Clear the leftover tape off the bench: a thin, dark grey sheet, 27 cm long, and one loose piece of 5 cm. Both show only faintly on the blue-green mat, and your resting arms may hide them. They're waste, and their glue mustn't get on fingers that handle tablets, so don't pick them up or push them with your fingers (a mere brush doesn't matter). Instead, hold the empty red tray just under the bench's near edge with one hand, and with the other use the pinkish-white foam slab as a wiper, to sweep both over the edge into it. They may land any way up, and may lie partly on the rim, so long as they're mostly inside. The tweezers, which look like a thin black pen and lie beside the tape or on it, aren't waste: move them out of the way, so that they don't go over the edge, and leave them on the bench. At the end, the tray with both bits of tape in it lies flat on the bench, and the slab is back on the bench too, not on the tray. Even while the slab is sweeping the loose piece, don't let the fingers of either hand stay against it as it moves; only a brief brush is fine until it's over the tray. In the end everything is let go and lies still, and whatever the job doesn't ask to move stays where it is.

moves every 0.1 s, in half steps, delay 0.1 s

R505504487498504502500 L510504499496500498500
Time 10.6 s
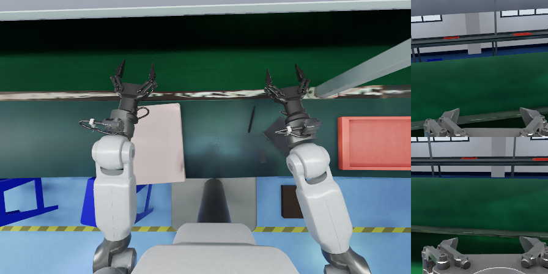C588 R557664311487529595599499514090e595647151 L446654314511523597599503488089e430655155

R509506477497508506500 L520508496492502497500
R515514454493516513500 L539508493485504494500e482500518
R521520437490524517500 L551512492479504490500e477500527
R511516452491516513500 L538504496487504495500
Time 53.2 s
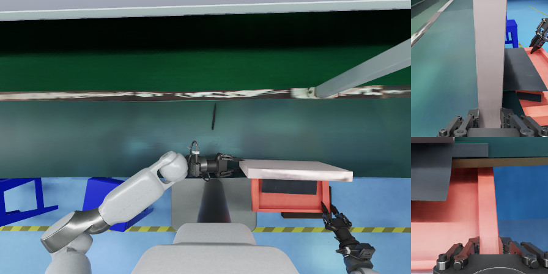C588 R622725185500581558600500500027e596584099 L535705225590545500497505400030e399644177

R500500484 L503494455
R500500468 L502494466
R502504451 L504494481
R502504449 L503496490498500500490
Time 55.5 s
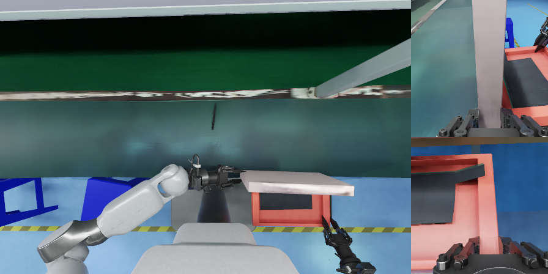C588 R623725170500581558600500500027e593580096 L535704216589545499497505400030e397642171

R500500498 L472474534512498501490
R500500496 L461472549518494500490
R499500494 L465478544516494500490
R501496488 L465486542518496498490
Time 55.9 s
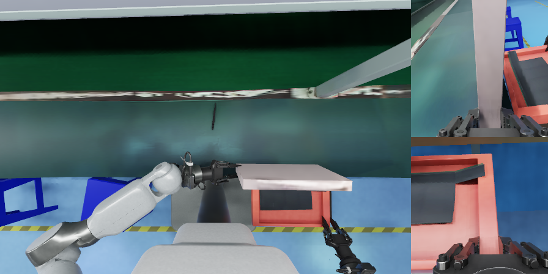C588 R623725169500581558600500500027e592580096 L530699223589545506500513401030e393639171

R500492480 L457490549522496497490
R501492476 L450496556522492501490
R504494483 L466500536512494501490
R505486487 L468498536512496501490
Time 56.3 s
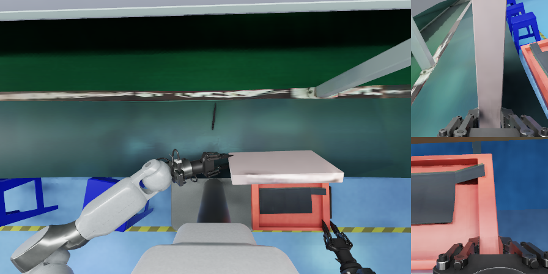C588 R622724165500581558600500500027e591578096 L522696233589542516504527404030e388634171

R505476489 L459496549520494500490
R505470487 L450496558522494499490
R503478492 L466502536512496501490
R504474498 L464500538514494502490
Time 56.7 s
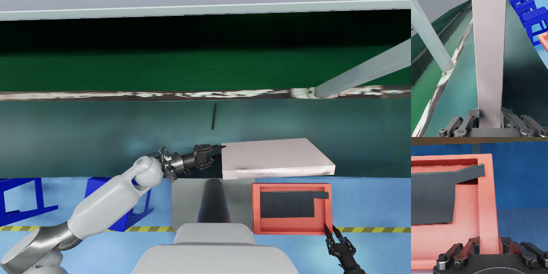C588 R623720163500582558600500500027e591574095 L515694242589538524508539408030e385631170

R502464502 L457494549520494500490
R504458502 L450498558522494499490
R504472500 L464502538514496500490
R504472502 L464500538514494500490
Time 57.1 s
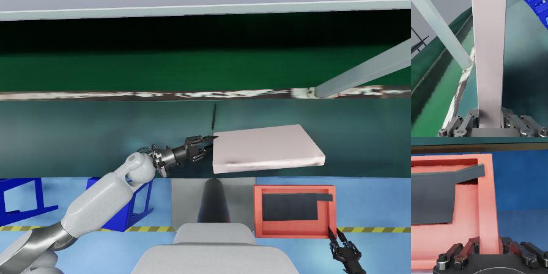C588 R623714162500581558600500500027e589568095 L508692252589533532512551415030e383629170

R502466502e479476492 L458494551520494500490
R502460502e473474491 L448498556520492502490
R504472502 L464502538512494503490
R505474511 L460500533516492502490e500498486
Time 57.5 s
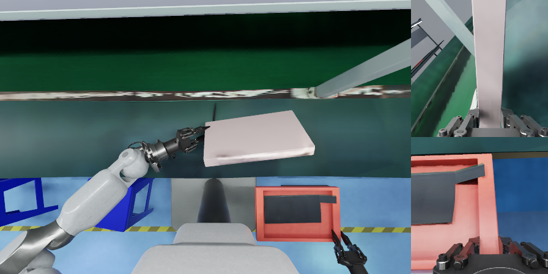C588 R623708162500581558600500500027e587564094 L500690261587528540516561423030e382628170

R505470524 L446496537525488503490e497494478
R505476522 L455504525515488504490
R504486536e489508495 L457508491511484509490
R506492552e493520495 L448508468516476512490
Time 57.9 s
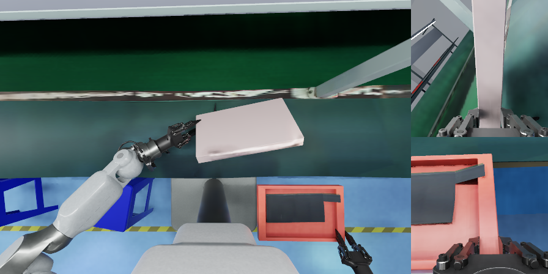C588 R624704165500582557600500500027e586561094 L491689267583524551521571433030e382626166

R506490572 L449512444514474513490
R506494568 L455510439512476513490
R504496552 L470506453505484511490
R504496552e504526500 L471506455507482511490
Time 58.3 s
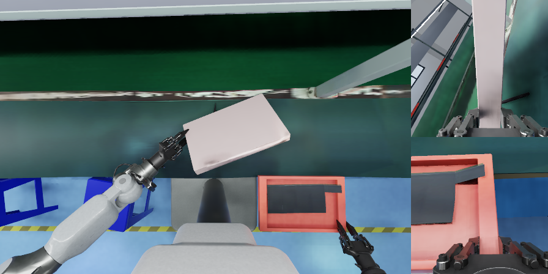C588 R625703175500582557600500499027e587564094 L481692258570525567525580445030e378619156

R507498558e504532500 L460502452512476513490
R504494556 L470512451505482509490
R504494554 L468508453507482509490
R504496556 L458506451512476513490
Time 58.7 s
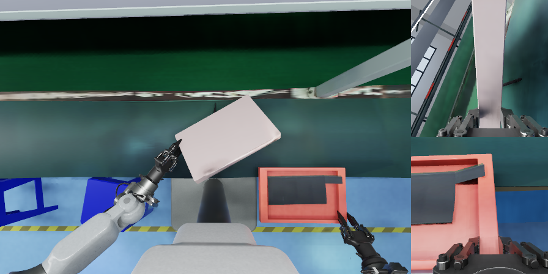C588 R626703183500582557600500499027e588569094 L473692250557525579526585455030e378614148

R504494554 L470510453505482509490
R502494554e508532503 L470510453505482509490
R505496558e509536505 L458508451512476513490
R503492556 L468514453507482509490
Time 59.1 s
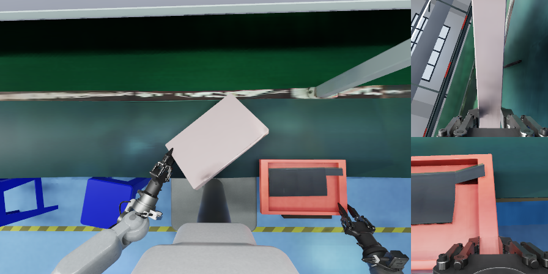C588 R627703191500582557600500499027e591573095 L465692241541522588525590466030e380613140

R504494554 L466516452505482511490
R507496558 L456510449510476515490
R504494554 L468514453505482511490
R502494554 L466514454507482511490
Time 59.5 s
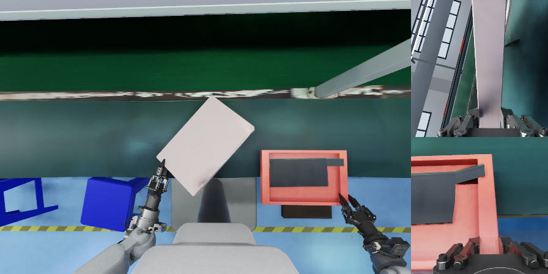C588 R628703199501582557600500499027e594577097 L458693233526519595523594475030e385613132

R505496558 L456510449512476513490e552506442
R502492554 L466516452505482511490e548502446
R502492554 L463514456506480513490
R505494558 L452508451512476515490
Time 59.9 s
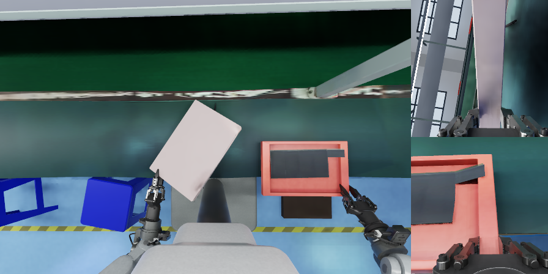C588 R628703208500582557600500499027e599582100 L450695223509514599518597485030e395614121

R502492554 L466514454507482509490
R502492554 L462516454505480511490
R504496556 L456510449510476515490e581506448
R502496550 L467514456505482511490e577502451
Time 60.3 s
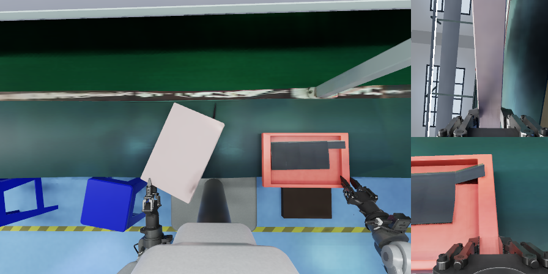C588 R629703217501582557600500499027e603586103 L442696214493506600512599495030e406616114

R501500542 L466524470503476512490
R502508538 L465526480506470515490
R501504528 L484522488503482510490
R500506518 L492524503501488506490e561520491
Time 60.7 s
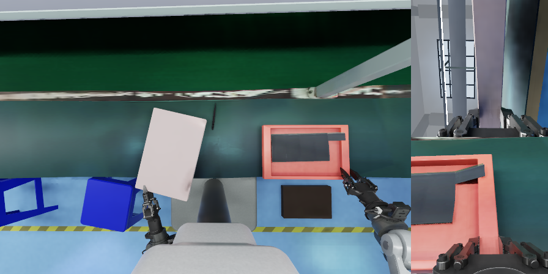C588 R630703224500582558600500500027e607590106 L436699208475500597504600501030e422620107

R499512512 L495526513501488506490e570524494
R502512514 L497528512498486504490
R501506512 L495522511498492504490
R501506512 L499518506
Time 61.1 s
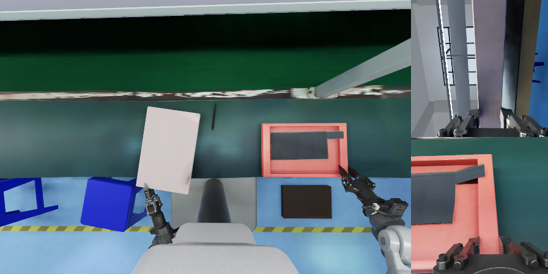C588 R630706225500582558600500500027e608592108 L435704210467499594501600501030e433624107

R499508512e514502513 L498518504498498502490
R499508512e516502512 L500516502e521510504
R499508510 L502516504500498500490e523512503
R501508508 L500516500
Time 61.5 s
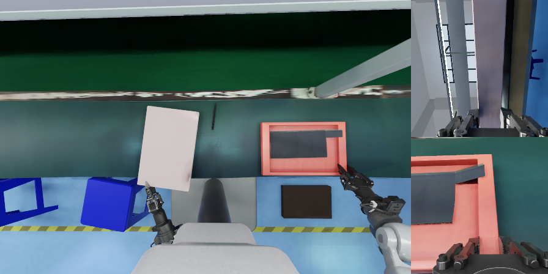C588 R630708227500582558600500500027e609593109 L435707211466499594500600501030e436627108

R501506510 L500514502
R501504508 L498508500
R501500506
R501500506
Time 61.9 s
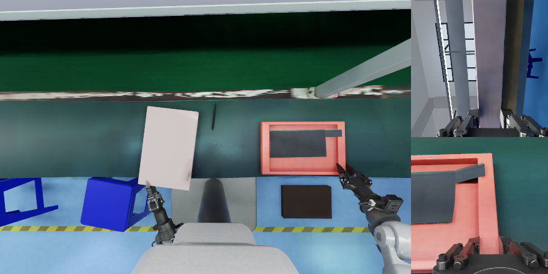C588 R630709227500581558600500500027e610594110 L435709211465499594500600501030e437628109

R501498506
R501498506
R501498506
R500498504
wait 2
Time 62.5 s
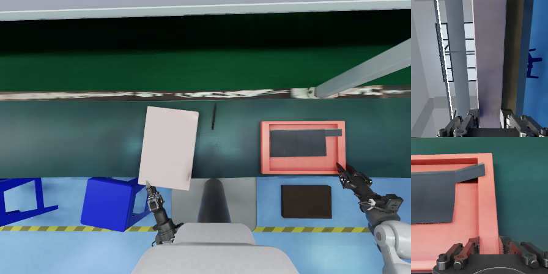C588 R630709228500581558600500500027e610594110 L435709211465499594500600501030e437628109

hold
R500500502498500500522 L502500500500500500527
R500500502498500500522 L502500500500500500527
R500492502500498500519 L502500498500500500521
R500488498500500500506 L502500496500500500506
R501464490 L508502481
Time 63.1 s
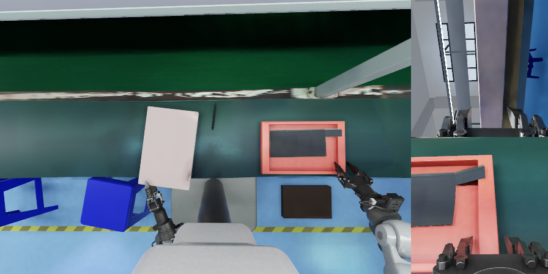C588 R630708228500582558600500500048e610593110 L435709211465499594500600501054e437628109

R500440486 L514502466
R500438486 L514504462
R500450484 L513504470
R500460484 L510502479
